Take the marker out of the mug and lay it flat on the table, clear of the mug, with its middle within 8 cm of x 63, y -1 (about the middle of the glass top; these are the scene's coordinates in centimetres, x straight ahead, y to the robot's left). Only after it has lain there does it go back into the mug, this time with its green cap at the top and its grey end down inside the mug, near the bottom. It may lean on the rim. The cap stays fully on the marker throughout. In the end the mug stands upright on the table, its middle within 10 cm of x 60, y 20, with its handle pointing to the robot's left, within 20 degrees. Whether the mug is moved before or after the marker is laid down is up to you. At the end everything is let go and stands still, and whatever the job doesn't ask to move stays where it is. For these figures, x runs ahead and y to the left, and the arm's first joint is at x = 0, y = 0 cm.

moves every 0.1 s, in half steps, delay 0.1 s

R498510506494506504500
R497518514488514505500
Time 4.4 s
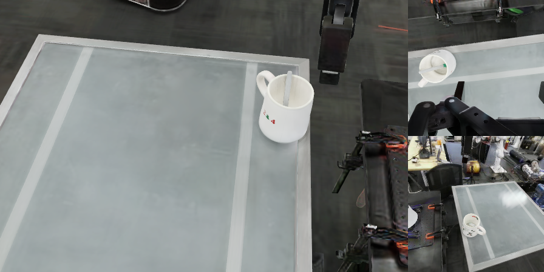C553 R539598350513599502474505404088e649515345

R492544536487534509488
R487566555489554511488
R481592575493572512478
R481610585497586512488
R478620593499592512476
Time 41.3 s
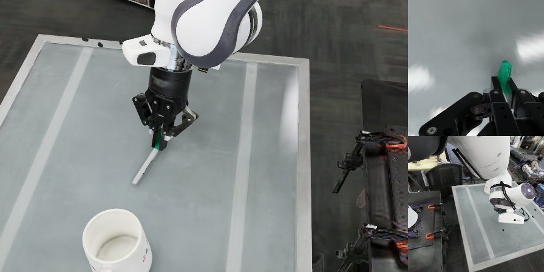C553 R477682379481591462590500456012e579546396

R501352476502498498490
R506328466504498496490
R509330444508500492490
R513342425513500491490
R514384407515500489490
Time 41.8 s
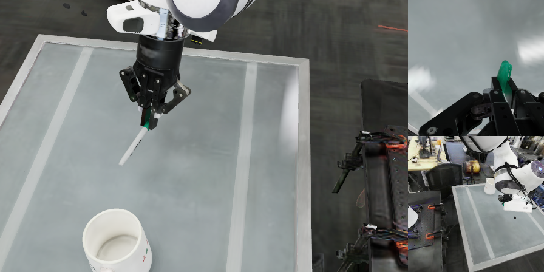C553 R474657374482592465590501457012e584535388

R512422399517500489490
R510450400515500491490
R508472402517500491490
R505484412519500489490
R504488426519500491490
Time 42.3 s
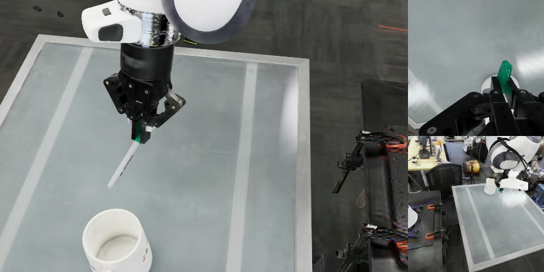C553 R474648355487595473590500457012e585527375

R502488434517500491490
R499486446514500493490
R499484456512500495490
R496482464510500495490
R496482472508500494490
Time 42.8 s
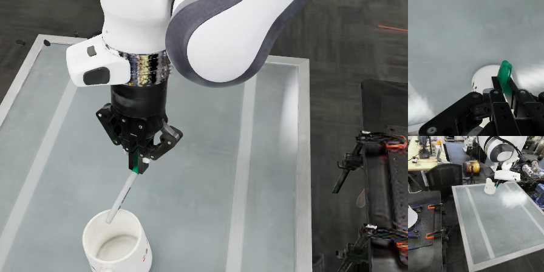C553 R474649343490598481590500457012e582527369

R495482478508500496490
R493482482506500496490
R495482482506500496490
R495482480506498496490
R495482480506498496490
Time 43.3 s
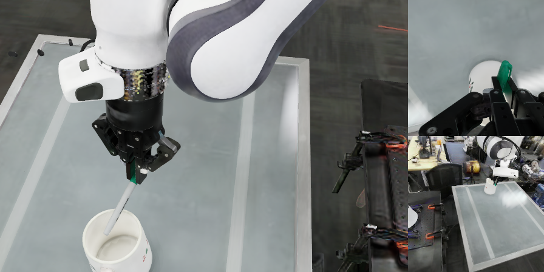C553 R474648340492598484590500456012e581527367

R495484482506498496490
R495484488
R494484492
R494484496
R496486498
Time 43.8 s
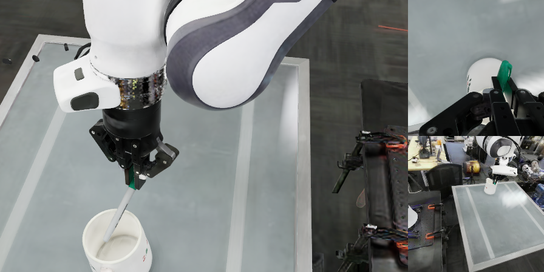C553 R474648338493599485590500457012e581527365

R496488498
R498492498
R500494498
hold
hold
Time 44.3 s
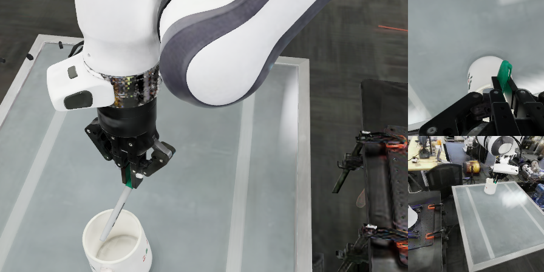C553 R473646337494599486590500457012e580527365

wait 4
R502502498504500498490
R500504496510500495490
R499504490523500489490
R491504483533500484490
R485504477539500482490
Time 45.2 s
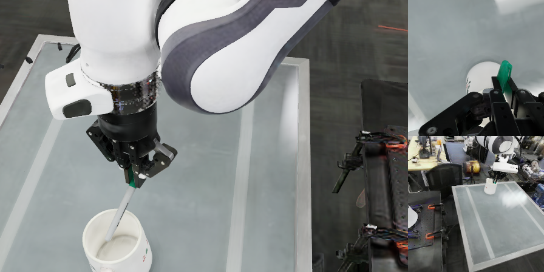C553 R474647338498600496590500457012e579527362

R480508473541502480490
R474518472541502478490
R471526474541502476490
R466534472541502476490
R464540470541502476490
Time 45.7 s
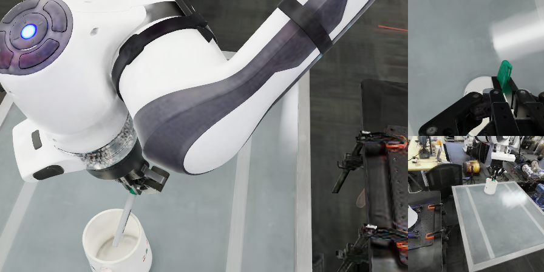C553 R474645334511596527591501458012e570533352

R460548462541502476490
R458554457539502476490
R462552462527502482490
R466556468517502487490
R471556480509502490490
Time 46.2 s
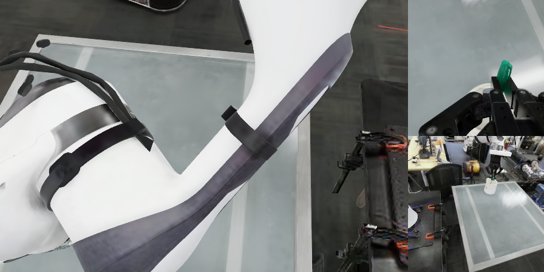C553 R471649327521584550591502458012e558547340

R477552489504504492490
R481546491502502494490
R485538491
R489538489
R493538490
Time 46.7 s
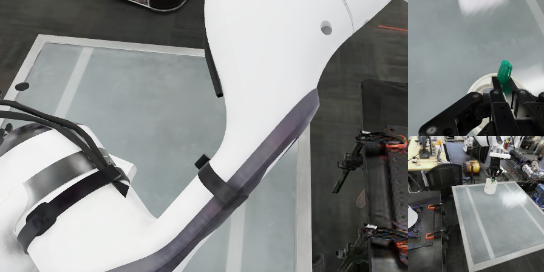C553 R468654326523582553590502457012e554555336

R495540490
R494540492
R494536494
R494534494
R494530494
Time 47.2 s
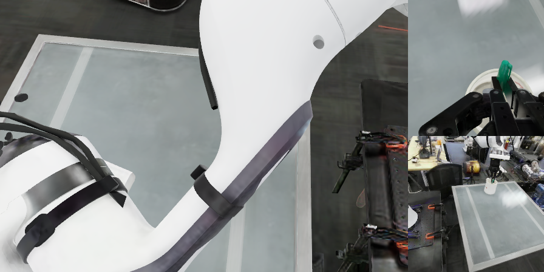C553 R468656326524581553590502457012e553557336

R496528494
R496526494
R496526494
R496526494
R496526494
R496524494
R496518496
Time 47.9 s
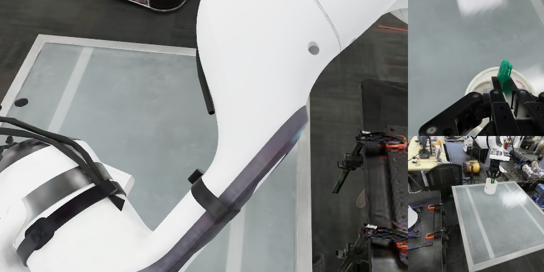C553 R468658325524581553590501457012e553558336

R496510496
R496502498
R498496498
R498496498
R500496498
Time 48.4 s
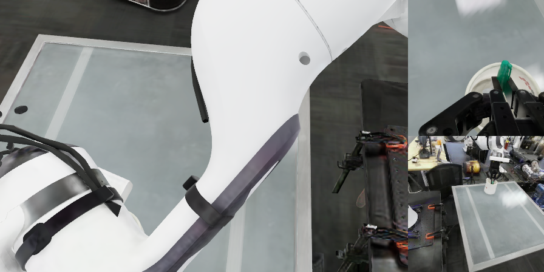C553 R467660325525582552590501457012e552560335

hold
hold
hold
hold
hold
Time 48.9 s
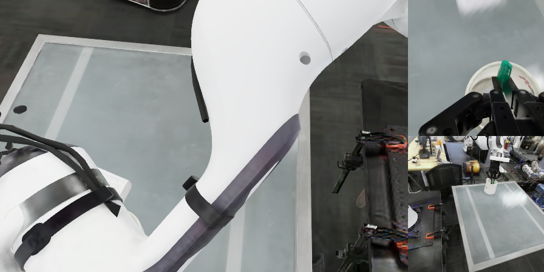C553 R467660325524582552590500457012e552560335

hold
R502498502500502500515
R502498502500502500515
R502498502500502500515
R502498502500502500506
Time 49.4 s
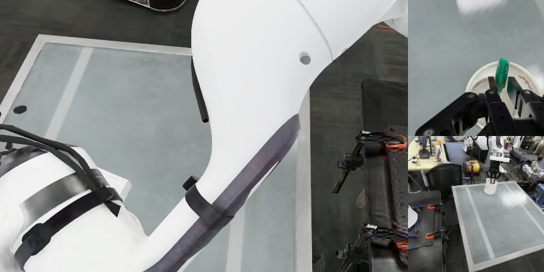C553 R467660325524582552590500457028e552560335

R502498500
R502498500
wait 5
R502494496
R500486494
R497464484496500500508
R493442476494500502508
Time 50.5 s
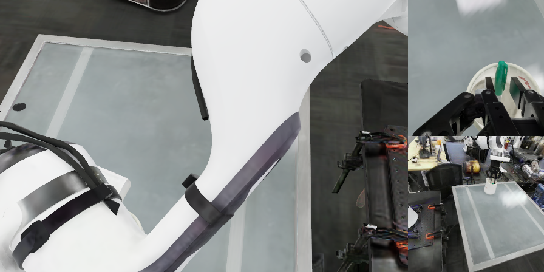C553 R467658325524582552590500457029e552559336

R488424467486500505530
R486414463477500509524
R488426469477498509532
R491444479480498507523
R497474490486496505514
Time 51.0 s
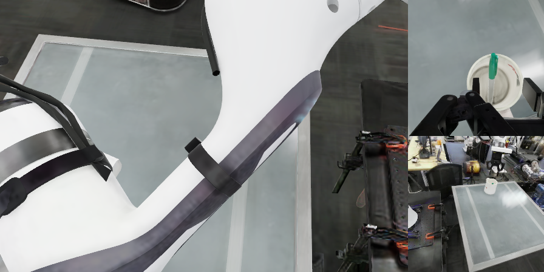C553 R464643318521588543589501455065e555554336

R500500496492494502505
R500512498494494502500
R500516498496494500500
R500514498496494500500
R498510498496496502500
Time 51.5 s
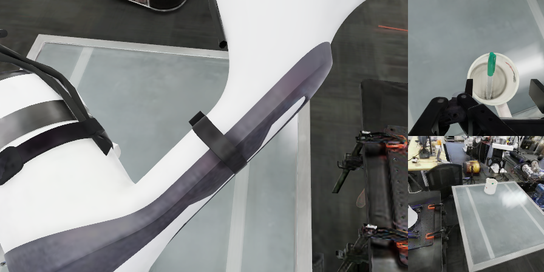C553 R464642318520589541590500455070e556551338

R498508498
hold
hold
hold
hold
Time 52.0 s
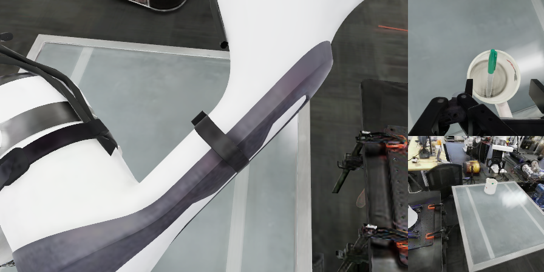C553 R464643318519590540590500457070e556551338

hold
hold
hold
hold
hold
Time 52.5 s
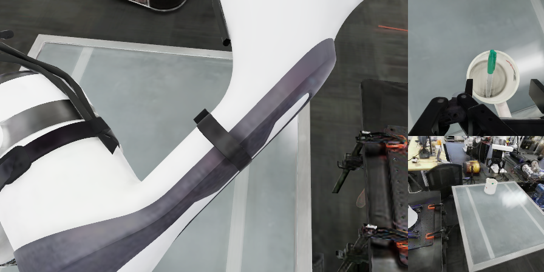C553 R464643318519590540590500457070e557550338

hold
hold
hold
hold
hold
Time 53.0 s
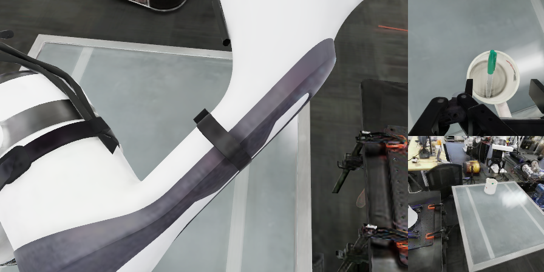C553 R464643318519590540590500457070e557550338

hold
hold
hold
hold
